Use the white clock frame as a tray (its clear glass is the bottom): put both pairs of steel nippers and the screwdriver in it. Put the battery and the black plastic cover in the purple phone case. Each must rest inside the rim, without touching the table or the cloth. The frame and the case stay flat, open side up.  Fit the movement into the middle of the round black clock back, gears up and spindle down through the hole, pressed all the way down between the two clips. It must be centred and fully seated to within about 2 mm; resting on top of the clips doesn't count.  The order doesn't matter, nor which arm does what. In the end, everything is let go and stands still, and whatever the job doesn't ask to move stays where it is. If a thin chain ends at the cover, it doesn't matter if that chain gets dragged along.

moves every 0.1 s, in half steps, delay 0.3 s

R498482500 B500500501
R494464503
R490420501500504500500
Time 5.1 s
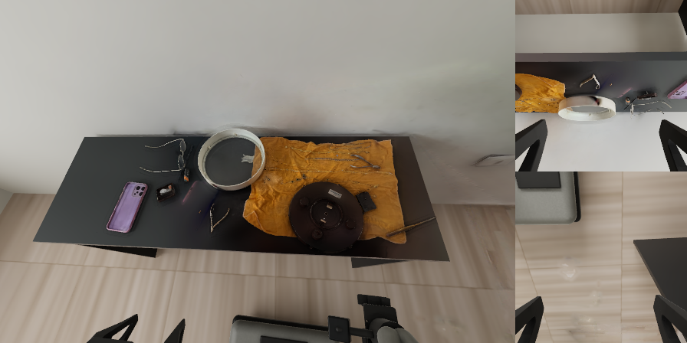C563 R557662224499600498510502600089e609575168 L449614232504581559400500506089e404609147

R488386505502506500500
R480364520506506497500e477416490
R476364520504506498500e470416499
R462376548506506497500
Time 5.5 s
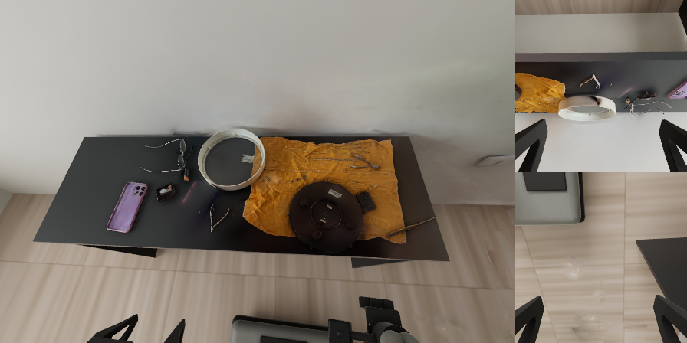C563 R555653223498600497510503599089e608570167 L449614232504581559400500506089e404609147

R452396565504506498500
R453442555
R459470538500500500500
R480490518e480486522
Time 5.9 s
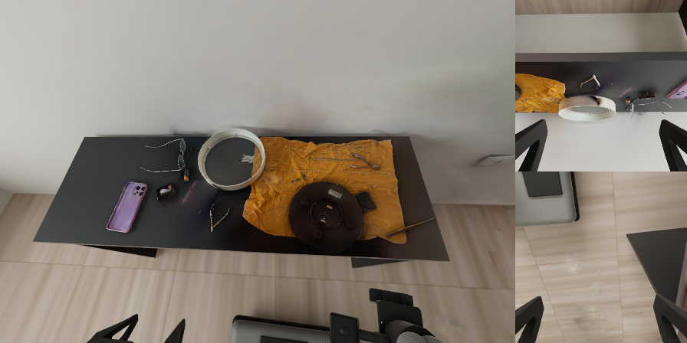C563 R551628230500600500516500599089e603557168 L449614232504581559400500507089e404609147

R493494507e488486505
R496494504
R498496504
hold
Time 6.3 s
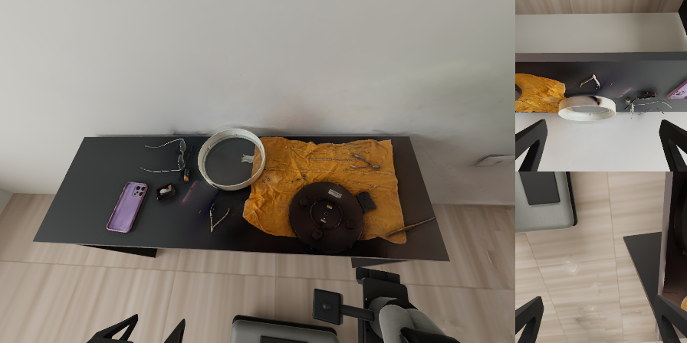C563 R545622236500600499517501599089e599556177 L449614232504581559400500507089e404609147

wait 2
Le500500500
L500498504e498500504
L501496508500500496500e499500508
L499494512499500494500e497500512
L499492516499500492500e495498516
L500488522499498492500e496496520
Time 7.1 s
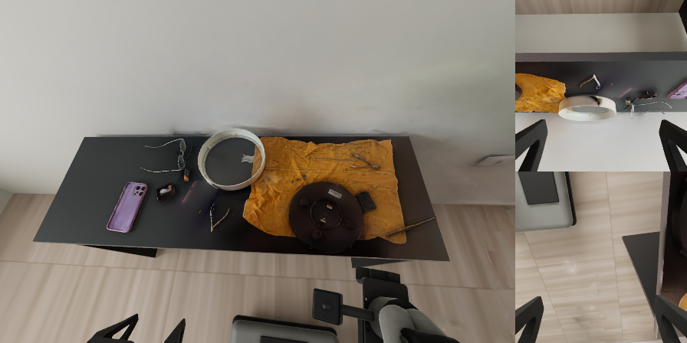C563 R544622237500600499517501599089e598555177 L449614233504581559400501507089e404609147

L500486526499498490500e494494525
L499484530499498490500e495494529
L501482532499500488500e495492531
L503480534497500488500e493488533
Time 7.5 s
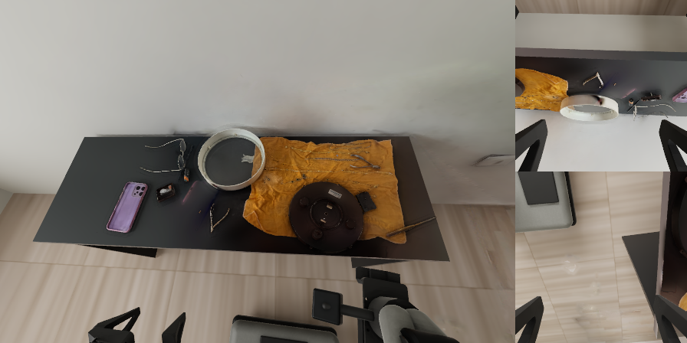C563 R544622237500600499517501599089e598555177 L450613236509582557400506507089e403608150

L503478536497498486500e493486537
L503478538497498486500e493486537
L504476540497498486500e495482539
L504474542495498488500e496478541
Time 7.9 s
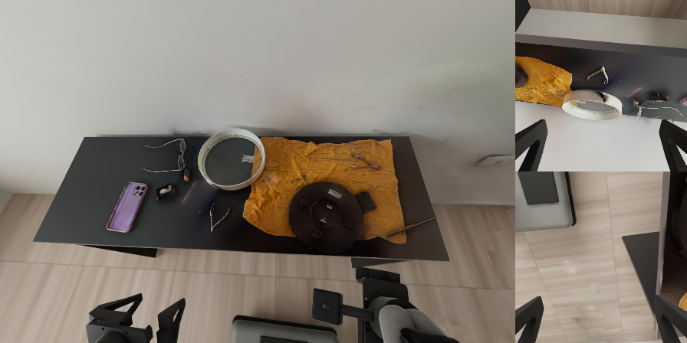C563 R544622237500600499517501599089e598555177 L450611242516582555401515506089e402607156

L506474542495498488500e496474543
L506474542495498488500e496472541
L506474542493498489500e497468538
L506474542493498489500e497464538
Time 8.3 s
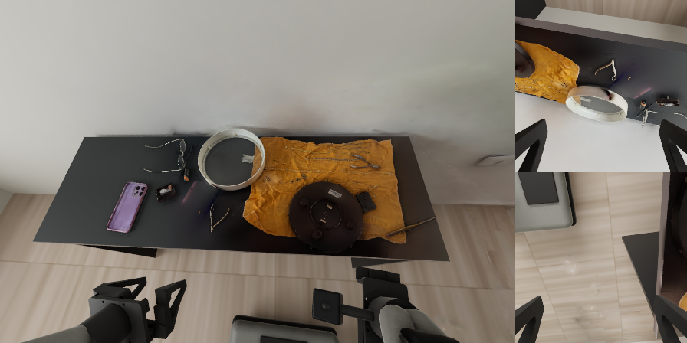C563 R544622237500600499517501599089e598555177 L451608249523583550403525504089e401604164

L508472539493496491500e499462536
L507474537491496491500e501458536
L507476535489496493500e501454534
L505476534489494495500e503452530
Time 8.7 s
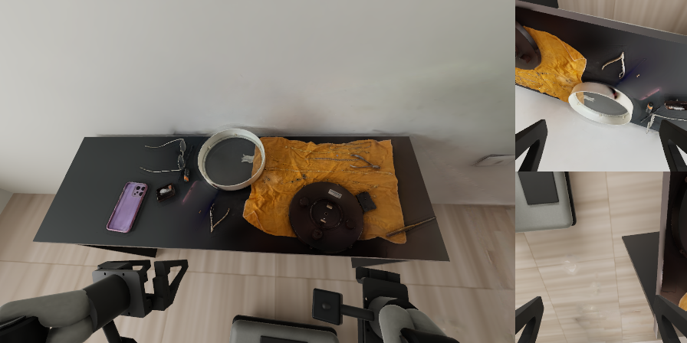C563 R544622237500600499517501599089e598555177 L452605257530584545406533501089e400598172

L505478530489494495500e504450526
L503478528490492497500e506448520
L498482524490492499500e505448516
L498482518490492499500e507446511
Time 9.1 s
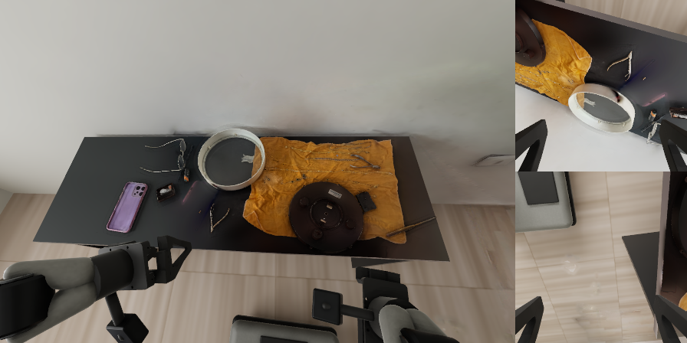C563 R544622237500600499517501599089e598555177 L454603263533587537408538495089e401589178

L493484517490488499500e509446505
L489490511488488501500e508446501
L485492507488488503500e510446497
L482492504490486505500e509448493
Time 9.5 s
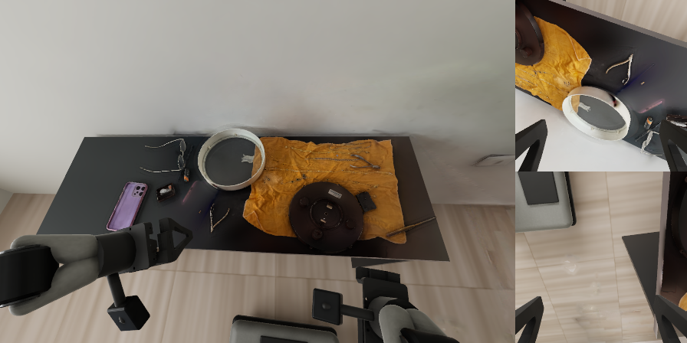C563 R544622237500600499517501599089e598555177 L454602267533590529409538486089e402580181

L480492500490484505500e511448487
L473498494490484505500e510450483
L467500491491484507500e510454481
L465500487491482509500e512456477
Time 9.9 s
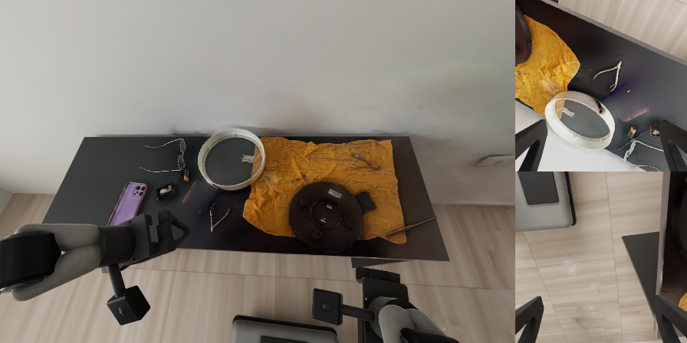C563 R544622237500600499517501599089e598555177 L452604267529593522410534474089e404570181

L460502484491482509500e512458473
L456504480493482509500e511460471
L454504478495482509500e511464467
L453504474495482509500e509468465
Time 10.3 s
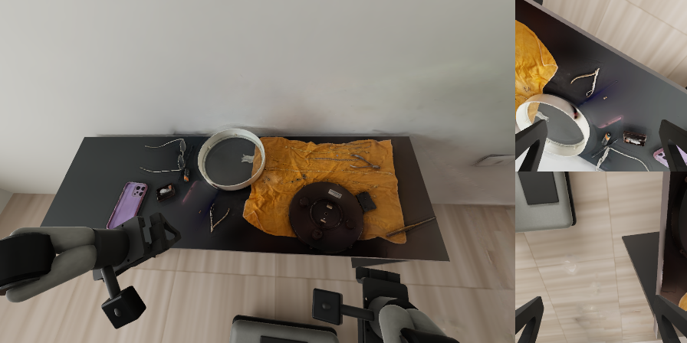C563 R544622237500600499517501599089e598555177 L446607264523596515412527461089e406561177

L451506472495480509500e509472465
L449510469495480507500e509476465
L447510467495482507500e509478465
L447508467495482509500e509482465
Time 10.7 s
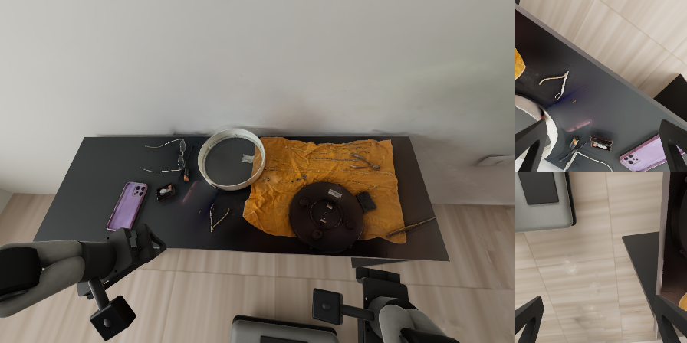C563 R544622237500600499517501599089e598555177 L437610258516598511416519449089e408555171

L451508468497482508500e509484465
L453510468497484508500e507488467
L453510466497484506500e507490467
L457508468497484506500e505492469
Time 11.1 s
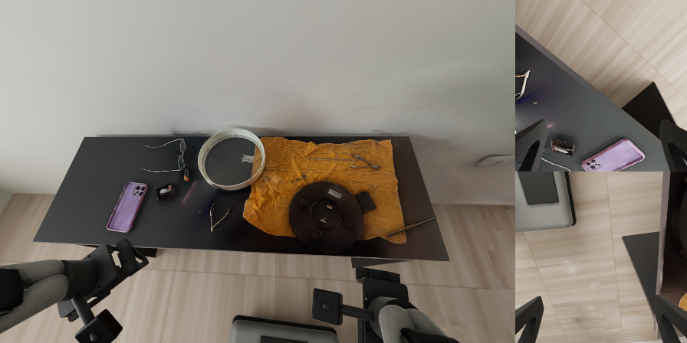C563 R544622237500600499517501599089e598555177 L427615250510599506422511439089e410551164

L459510470499486506500e505494471
L463508473499488506500e506496473
L466508475498488504500e504498478
L470506479500490504500e504498480
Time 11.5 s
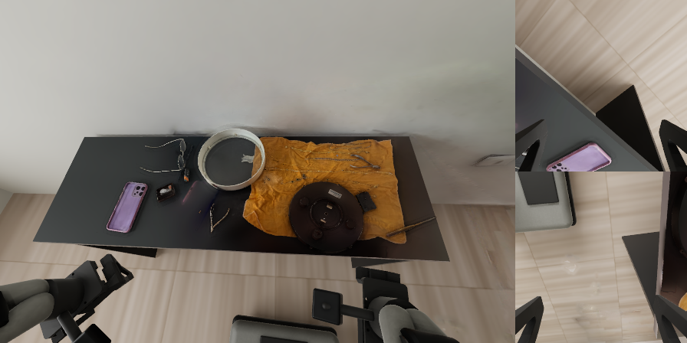C563 R544622237500600499517501599089e598555177 L419618242505600502428505431089e411549158

L472506480498492504500e503498484
L479504486500492504500e503500488
L485500491500494502500e501500490
L489502495e501500494
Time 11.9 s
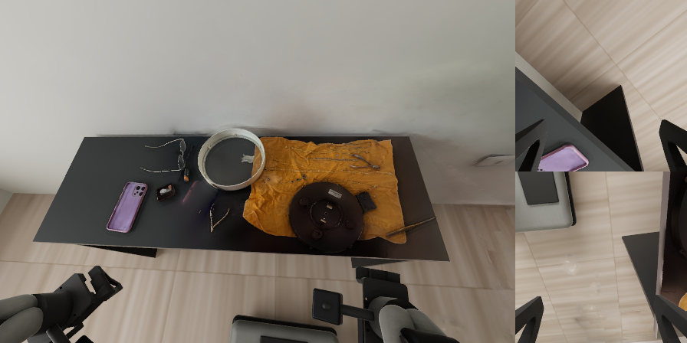C563 R544622237500600499517501599089e598555177 L413621236502600500433501426089e412549154

L494502499e500500498
hold
hold
hold
